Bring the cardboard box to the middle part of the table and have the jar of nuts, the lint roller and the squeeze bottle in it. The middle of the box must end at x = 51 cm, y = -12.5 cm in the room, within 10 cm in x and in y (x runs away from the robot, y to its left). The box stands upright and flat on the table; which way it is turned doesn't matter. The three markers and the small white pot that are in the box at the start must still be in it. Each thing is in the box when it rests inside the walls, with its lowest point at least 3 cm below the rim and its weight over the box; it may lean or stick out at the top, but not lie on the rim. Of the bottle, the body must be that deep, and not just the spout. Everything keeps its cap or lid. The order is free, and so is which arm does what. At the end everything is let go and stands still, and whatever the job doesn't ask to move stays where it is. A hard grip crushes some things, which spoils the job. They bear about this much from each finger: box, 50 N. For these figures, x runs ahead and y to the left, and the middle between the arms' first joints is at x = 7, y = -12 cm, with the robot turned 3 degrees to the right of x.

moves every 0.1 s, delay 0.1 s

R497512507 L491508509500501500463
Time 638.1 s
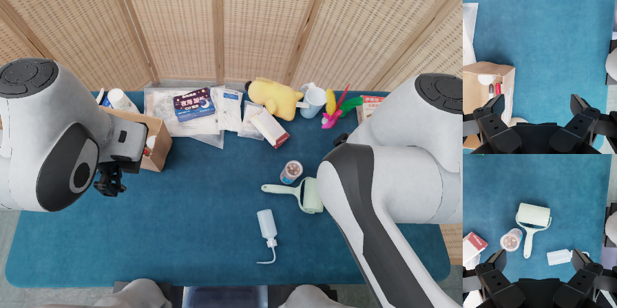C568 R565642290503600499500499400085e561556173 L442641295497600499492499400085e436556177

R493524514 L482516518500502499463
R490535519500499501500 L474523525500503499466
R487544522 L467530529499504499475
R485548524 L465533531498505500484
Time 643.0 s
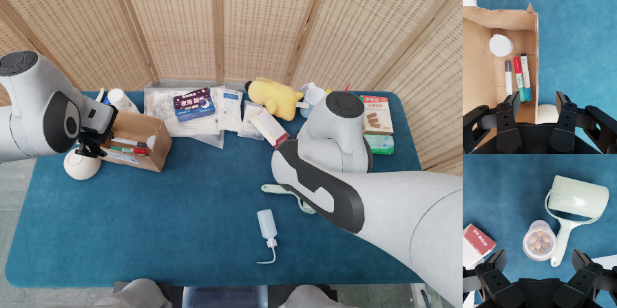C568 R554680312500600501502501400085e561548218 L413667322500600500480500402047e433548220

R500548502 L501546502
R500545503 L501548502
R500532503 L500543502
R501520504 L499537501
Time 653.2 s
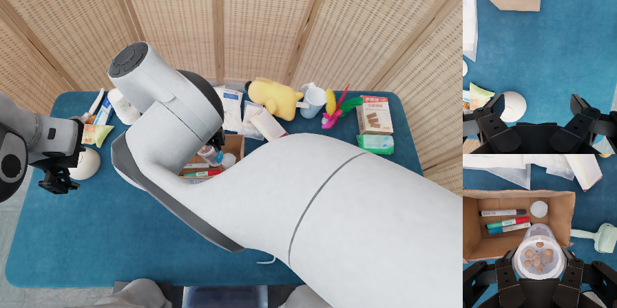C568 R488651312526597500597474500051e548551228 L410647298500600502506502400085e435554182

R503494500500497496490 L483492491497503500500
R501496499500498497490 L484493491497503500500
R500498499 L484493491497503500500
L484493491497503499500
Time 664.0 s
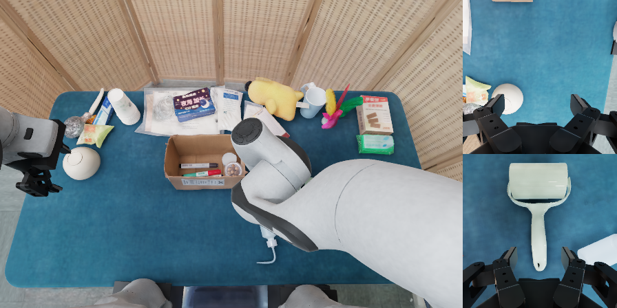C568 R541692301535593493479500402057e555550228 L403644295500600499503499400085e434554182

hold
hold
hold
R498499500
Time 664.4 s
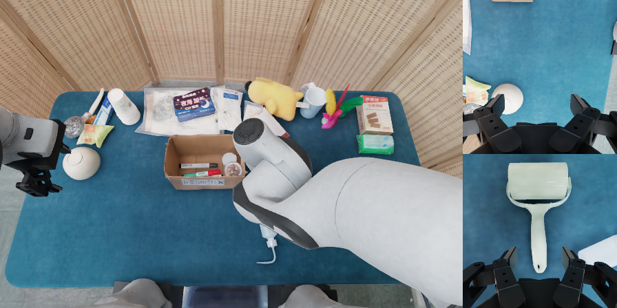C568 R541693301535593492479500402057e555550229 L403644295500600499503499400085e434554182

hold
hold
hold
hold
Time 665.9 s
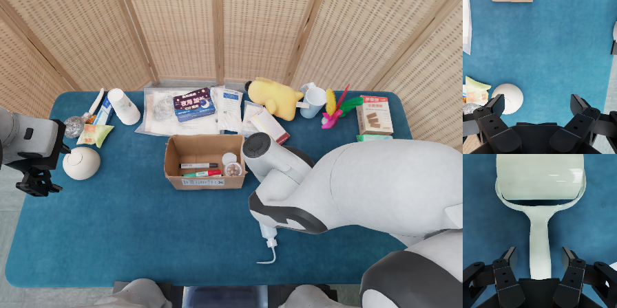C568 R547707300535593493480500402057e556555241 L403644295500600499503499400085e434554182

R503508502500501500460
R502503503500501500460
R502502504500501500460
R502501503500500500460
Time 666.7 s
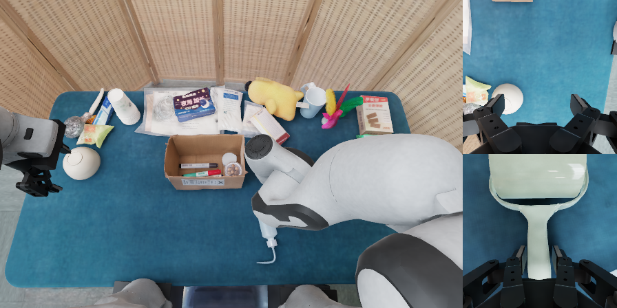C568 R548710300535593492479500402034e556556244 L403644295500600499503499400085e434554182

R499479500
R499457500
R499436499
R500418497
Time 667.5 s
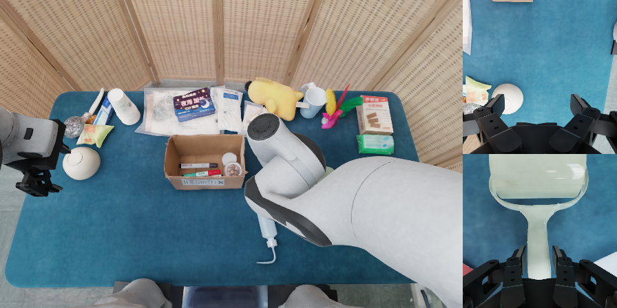C568 R548691304535594495478503403034e557550228 L403644295500600499503499400085e434554182

R500496483496499500490
R499496485496499500490
R499495489
R500493494
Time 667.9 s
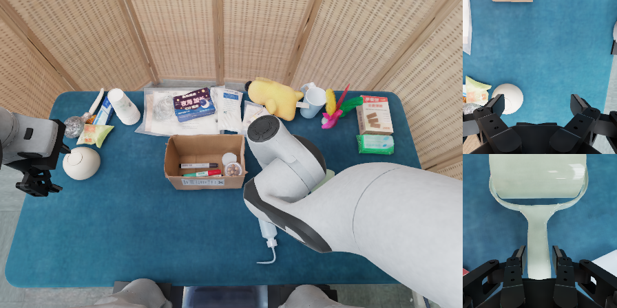C568 R548690301535593492478500402034e557550225 L403644295500600499503499400085e434554182

R501494498
R502496500
R502499501
hold
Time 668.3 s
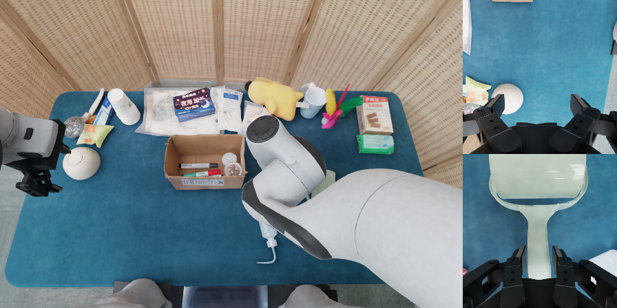C568 R548688300535593492479500402034e556549223 L403644295500600499503499400085e434554182

R501502501
R500502501
R499502501
R499502501
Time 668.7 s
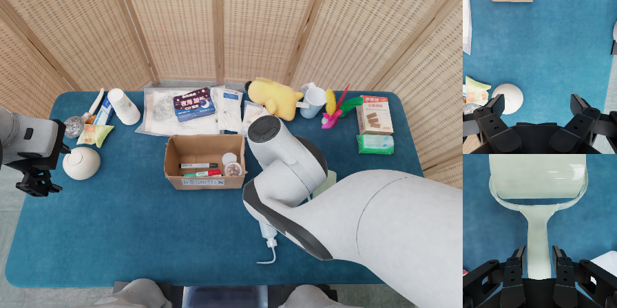C568 R549688300535593492479500402034e557549222 L403644295500600499503499400085e434554182

R499502501
R499502501
R499502501
R499502501
R499502501
R499501502
R499501502
R499500502
R499500502
R499500503
R492489503495494502490
R484479504490488504490
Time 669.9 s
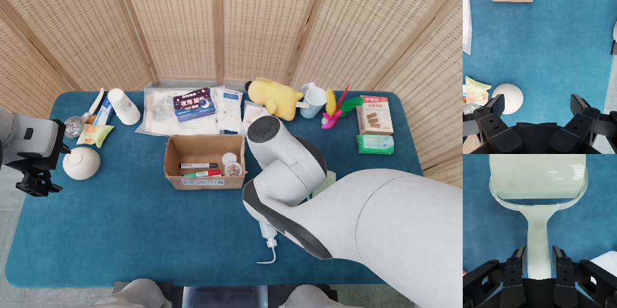C568 R548688300535593492479499402034e556549223 L403644295500600499503499400085e434554182

R478469503485483506490
R475462502482480506490
R474459501482479507490
R474457499482479508490
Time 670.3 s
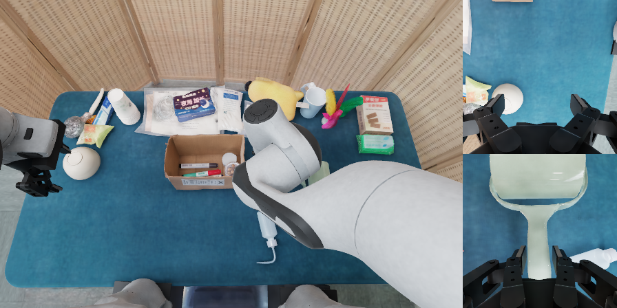C568 R543682301531594485495485401034e556549223 L403644295500600499503499400085e434554182

R475457498482479509490
R476458498482479509490
R476458498482479510490
R475459498482479510490
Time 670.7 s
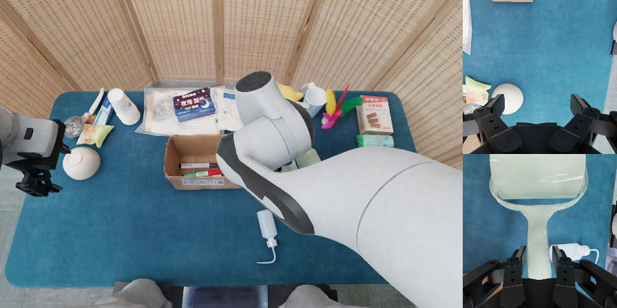C568 R536672302528593476515471405034e556549222 L403644295500600499503499400085e434554182

R475460499482479511490
R474461500482479512490
R473462501482479512490
R473463502482480513490
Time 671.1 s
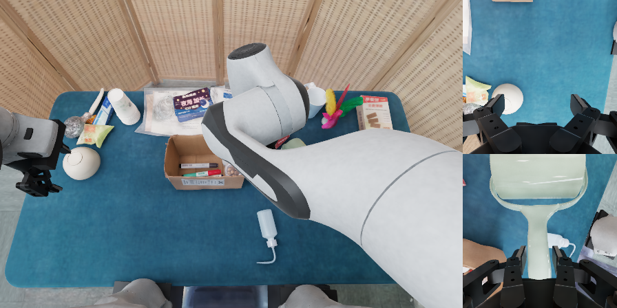C568 R529659302523591466541459418034e555549224 L403644295500600499503499400085e434554182

R473464502482480513490
R472465502482480514490
R471467503482480514490
R469469503483481515490
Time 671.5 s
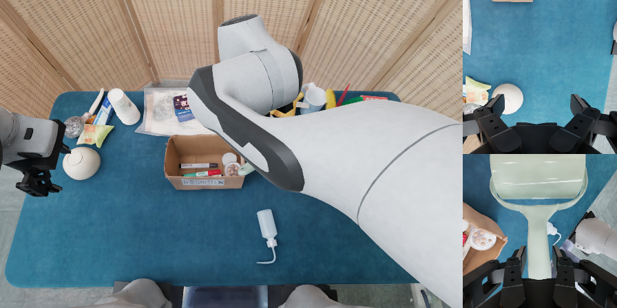C568 R522650302520588457559454434034e554550228 L403644295500600499503499400085e434554182

R468472504483481516490
R467475504483481516490
R465479505484481516490
R464482505484482517490
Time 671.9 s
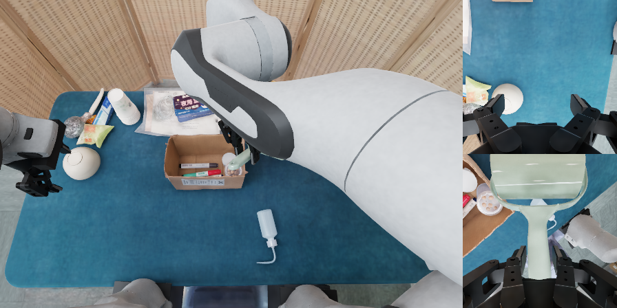C568 R512641303514583446580458456034e552553236 L403644295500600499503499400085e434554182

R462486505484482517490
R461488505484482518490
R460492506485482518490
R458495507485483519490
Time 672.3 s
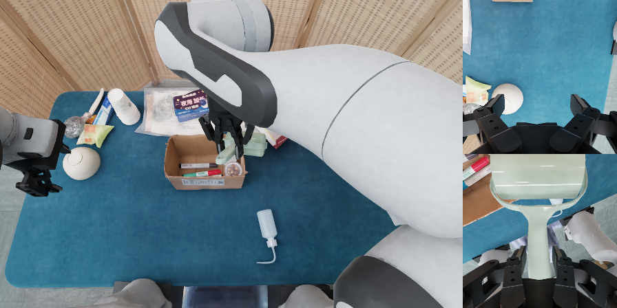C568 R502638304510577437592469477034e550557246 L403644295500600499503499400085e434554182

R456499507485483519490
R453502507486484518490
R458514507487485517490
R462524506488487517490
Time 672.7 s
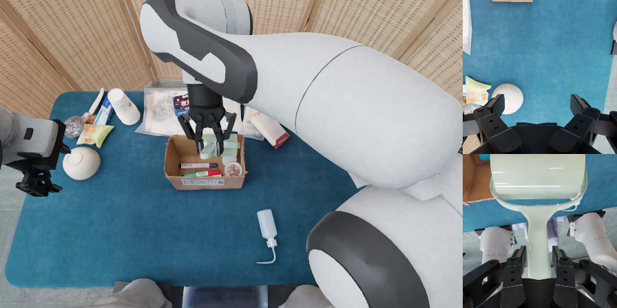C568 R490640306506571429599487495034e546565256 L403644295500600499503499400085e434554182

R474522504490490512490
R483528502493494507490
R490533502496496503490
R492537501
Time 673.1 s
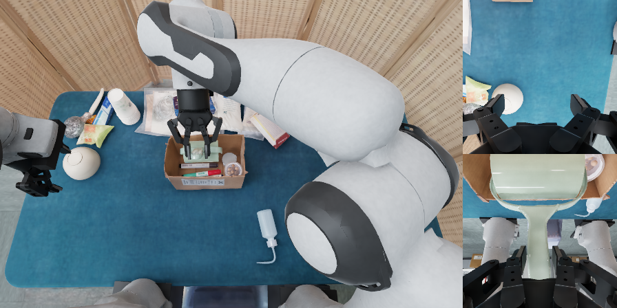C568 R482649307504564424600499505034e543573265 L403644295500600499503499400085e434554182

R492542500
R493544499
R496542498
R499535498502498498490
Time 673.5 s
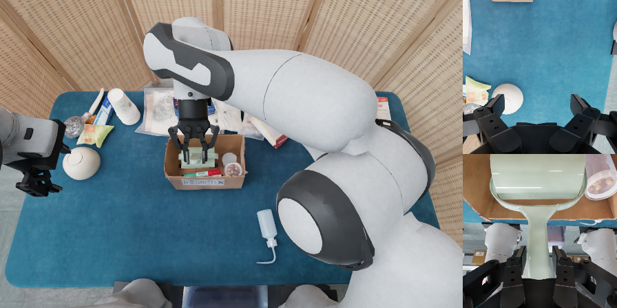C568 R480661307502563422600502504034e542577269 L403644295500600499503499400085e434554182

R502529498502497498490
R503523499503497497490
R504519499503497497490
R504517499503497497490
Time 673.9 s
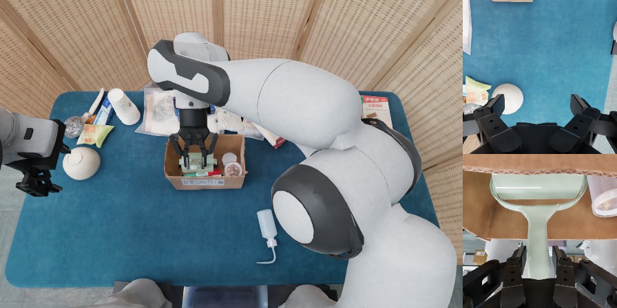C568 R479669307501562422600502504034e541581271 L403644295500600499503499400085e434554182

R504515499503497497490
R504514499503497497490
R505513499503497497490
R505513499503497497490
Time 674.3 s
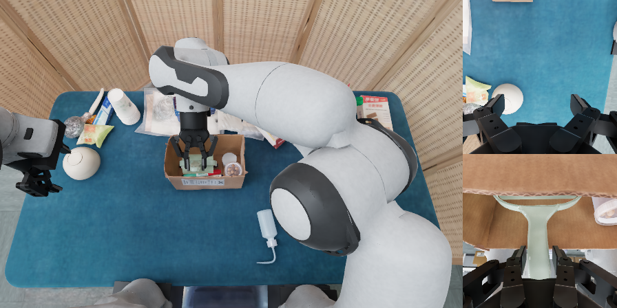C568 R478673307501562422600502504034e541582272 L403644295500600499503499400085e434554182

R505512499503497497490
R505509499502497497490
R505506499502497497490
R505504500503497497490
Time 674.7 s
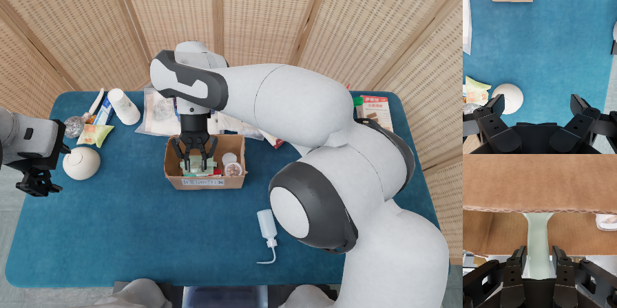C568 R478675307501562422600502503034e541583273 L403644295500600499503499400085e434554182

R505503500503497497490
R505503500503497497490
R504502499502497498490
R504501500502497498490
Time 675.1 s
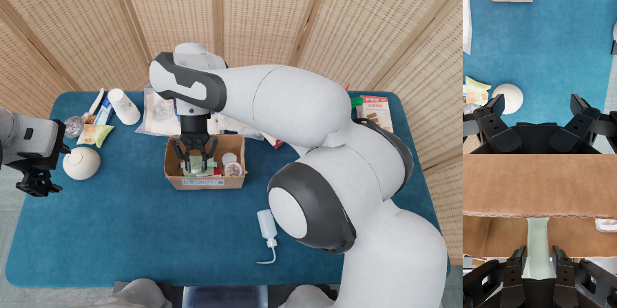C568 R478676307503563422600501504034e540583273 L403644295500600499503499400085e434554182

R505500501
R504500501
R504500501
R503500500
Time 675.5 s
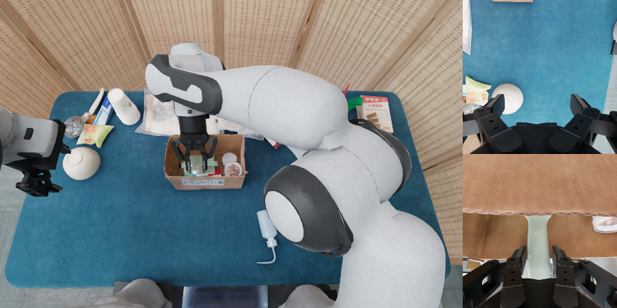C568 R479677307505564424600500507034e539582272 L403644295500600499503499400085e434554182

hold
hold
hold
R500500498
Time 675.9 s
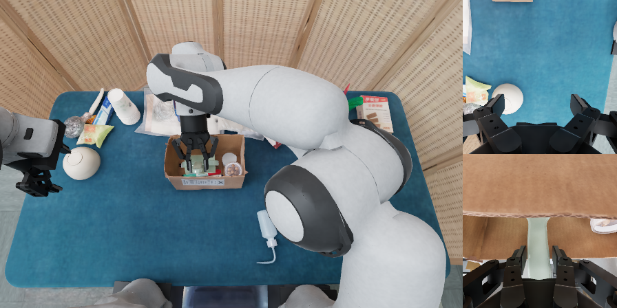C568 R480677307506564424600499507034e539582272 L403644295500600499503499400085e434554182

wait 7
R499499499500501500520
R499499499500501500520
R499498499500501500520
R498498500500501501514
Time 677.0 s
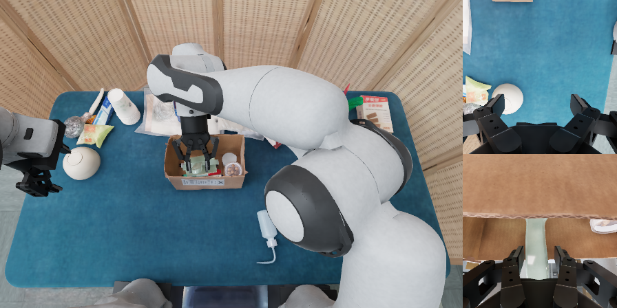C568 R480677307506564423600499507045e540582272 L403644295500600499503499400085e434554182

R497479512501501501505
R495460523503500501500
R496449523511500500500
R496445521519501500500
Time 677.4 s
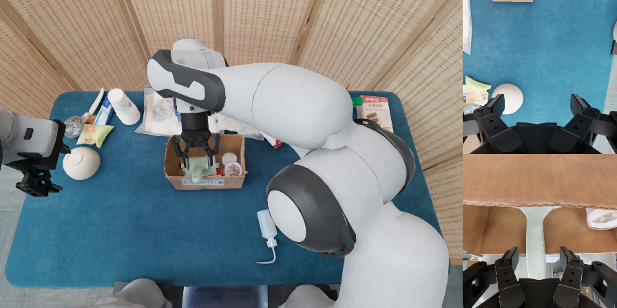C568 R480673309505565424600500507054e540581271 L403644295500600499503499400085e435554182

R502453509521503496500
R506462499522506493500
R513478490517513488525
R519491486513518485525
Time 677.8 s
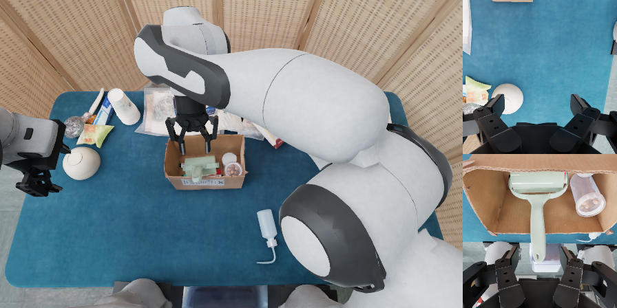C568 R480658313504578437600498504055e542571263 L403644295500600499503499400085e435554182

R523500484509522483522
R526505485508524483514
R527505486507525483505
R526503486507525484500
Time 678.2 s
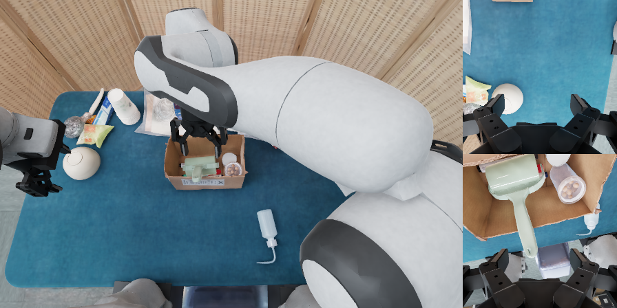C568 R485656309505582443597483484079e545563253 L403644295500600499503499400085e435554182

R525501485507526484500
R523499485508526485500
R522498484508527485500
R522498484508527485500
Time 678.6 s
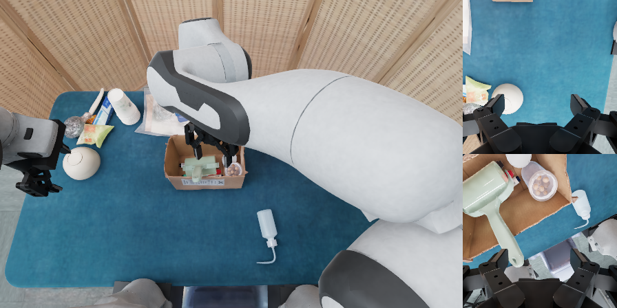C568 R493657305506584446587469462079e548558246 L403644295500600499503499400085e435554182

R522498484507527486500
R521499484507527487500
R521500485507528487500
R520500486507528487500
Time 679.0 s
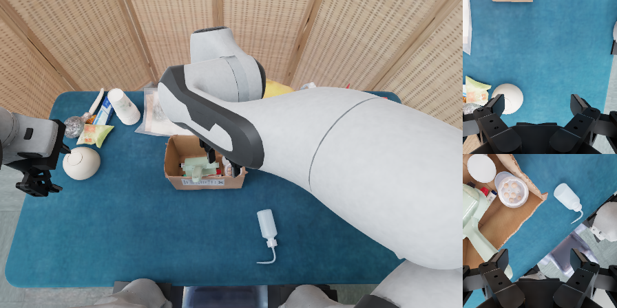C568 R500657300507586450570460441079e550554237 L403644295500600499503499400085e435554182

R519501486507528488500
R518501487508528488500
R518503487508528489500
R517504488508528489500
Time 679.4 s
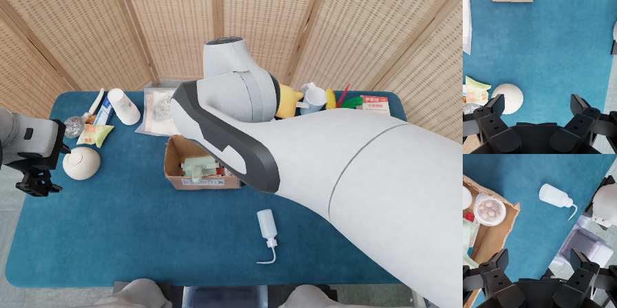C568 R506658296507588453547456424079e552551230 L403644295500600499503499400085e435554182

R517505488507529489500
R516506489507529489500
R516508490507529489500
R515509490508529490500
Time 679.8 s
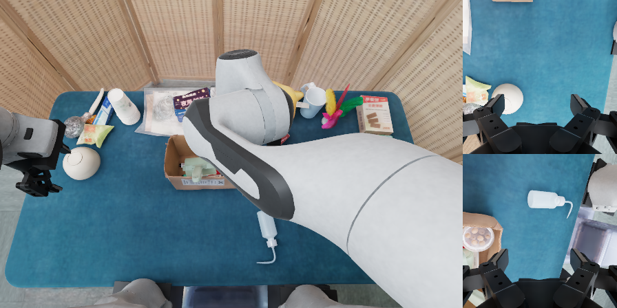C568 R511660292507590457524456413079e554549223 L403644295500600499503499400085e435554182

R514510491508529490500
R514510491508529490500
R513511492507529490500
R513513493507529491500
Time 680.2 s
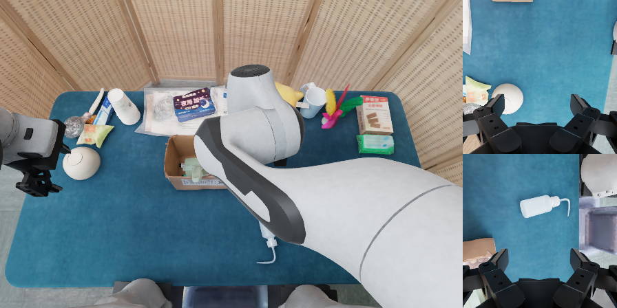C568 R516664288506592461492461408079e556548217 L403644295500600499503499400085e435554182

R512514494507529491500
R511516494507529491500
R510517494507529491500
R509518495508529491500
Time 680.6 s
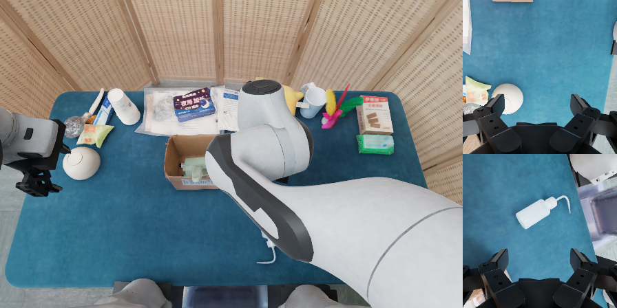C568 R521669286506593464464468412079e556548213 L403644295500600499503499400085e435554182

R508519495508529492500
R507520495508529492500
R507520495507529492500
R506520496507529493500
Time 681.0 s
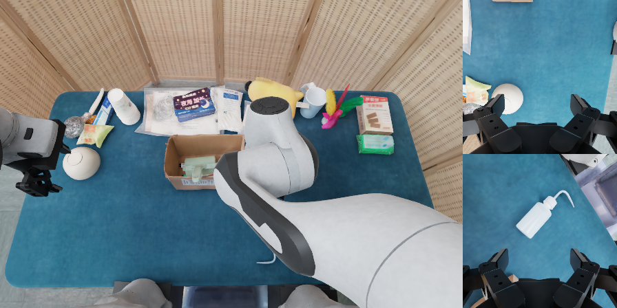C568 R525676283506595468439478424079e556548211 L403644295500600499503499400085e435554182

R506521497507529493500
R506521497507530493500
R506521497507530494500
R505520497507529494500
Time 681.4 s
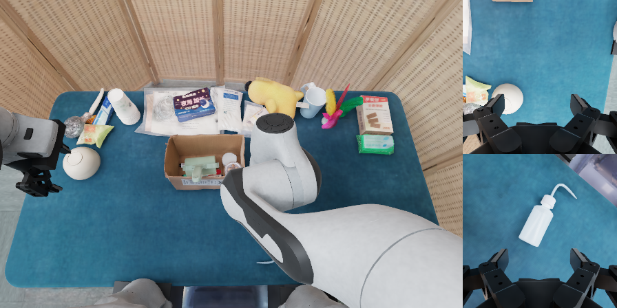C568 R528682281506596472422487439079e556548210 L403644295500600499503499400085e435554182

R502514499505522496500
R500512500505520497500
R499510502504518498500
R498509502504517499500
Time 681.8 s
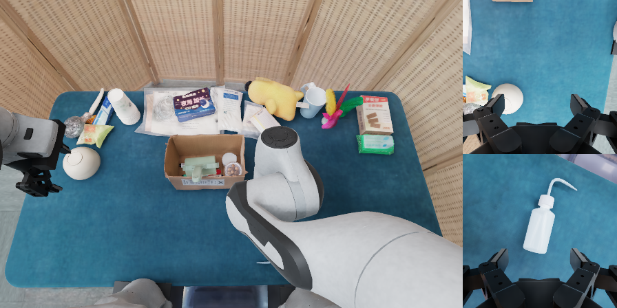C568 R531688279506597475409495459079e555548210 L403644295500600499503499400085e435554182

R498509502504515499500
R497507503503513500500
R496507503503512500500
R496508503503513500500
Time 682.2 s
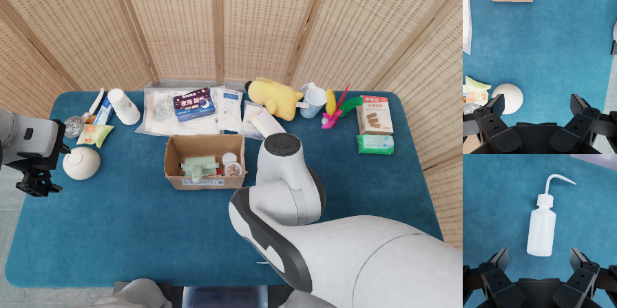C568 R533690278506597477405499469079e555548210 L403644295500600499503499400085e435554182

R495508503503512500500
R495506503502510500500
R493504504501507501500
R493502505501505501500
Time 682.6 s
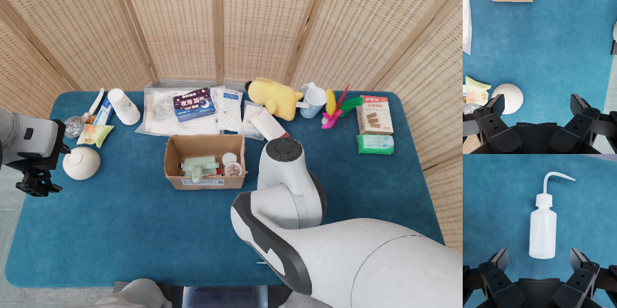C568 R533692278506598479403501477079e555548210 L403644295500600499503499400085e435554182

R492501506501505502500
R492501506501504502500
R492501506501504502500
R493502505500503501500
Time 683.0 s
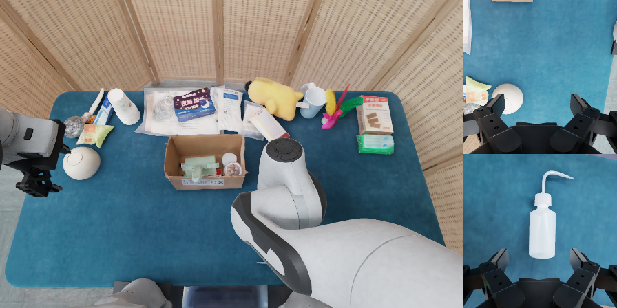C568 R533692278506598479402501479079e555548210 L403644295500600499503499400085e435554182

R495502504
R496501503
R497500503
R498500502
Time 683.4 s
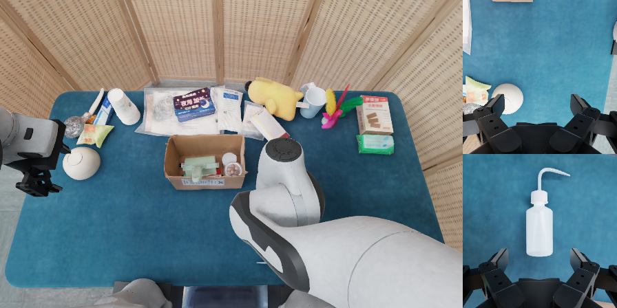C568 R532692279505598479402501481079e555548211 L403644295500600499503499400085e435554182

hold
hold
hold
hold
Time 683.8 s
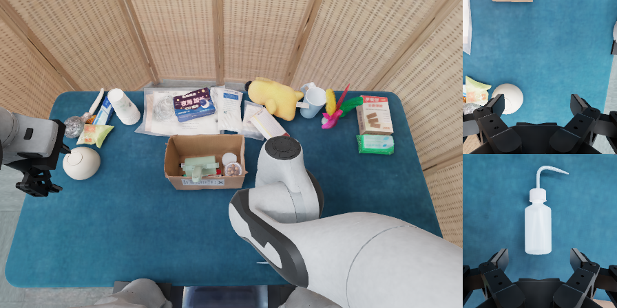C568 R531693279504598479402500481079e555548213 L403644295500600499503499400085e435554182

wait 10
R502514497
R502529495
R503540495
R503545495
R503545495
R501537497
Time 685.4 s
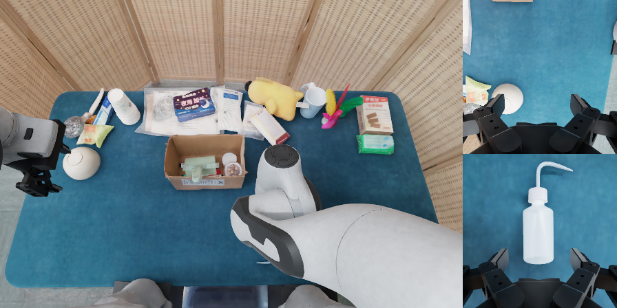C568 R532699277504598479402500481079e554549218 L403644295500600499503499400085e435554182

R500529499
R500519501501500500460
R500511503502500500460
R500506504502500500460
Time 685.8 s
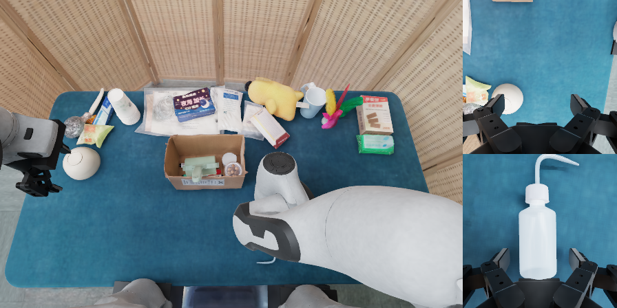C568 R532708276504597478402500482076e554551229 L403644295500600499503499400085e435554182

R501504504502499500460
R501504504502499500460
R501503504502499500460
R501503503502499500460
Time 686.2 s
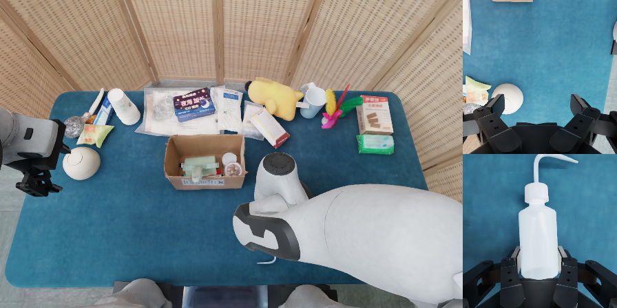C568 R532708276504597478402500482043e554551230 L403644295500600499503499400085e435554182

R501503503502499500460
R501481503502499500460
R501459503
R501439502
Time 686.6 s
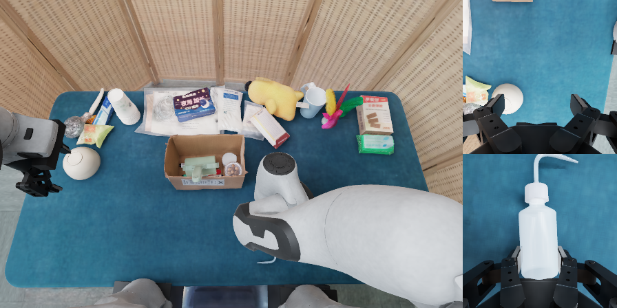C568 R532707276504598478402500482042e554550227 L403644295500600499503499400085e435554182

R500423502
R500437501502498501490
R499458498502498501490
R498479495501498502490
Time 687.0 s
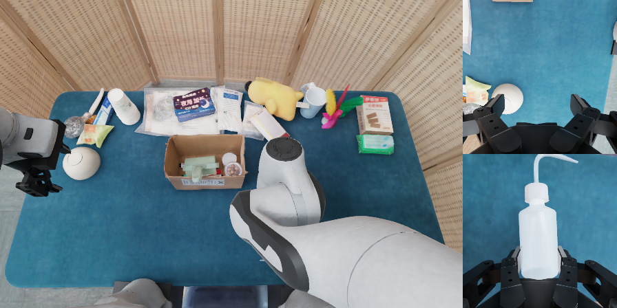C568 R533691278505598479401502483042e554548210 L403644295500600499503499400085e435554182

R498494493500498502490
R498500492499498503490
R498501493498498503490
R498500495499498502490
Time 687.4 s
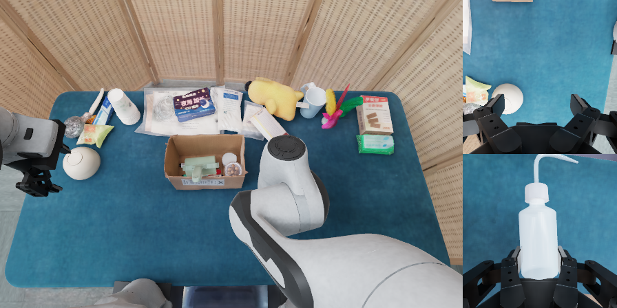C568 R533687277505598480402502483042e555548204 L403644295500600499503499400085e435554182

R499498498
R499498500
R500498500
R501498500
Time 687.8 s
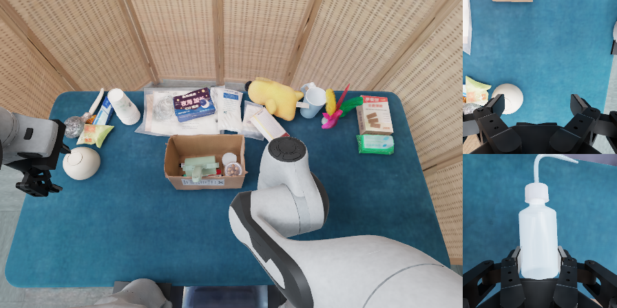C568 R532688277504598479402500481042e555548203 L403644295500600499503499400085e435554182

hold
hold
hold
hold
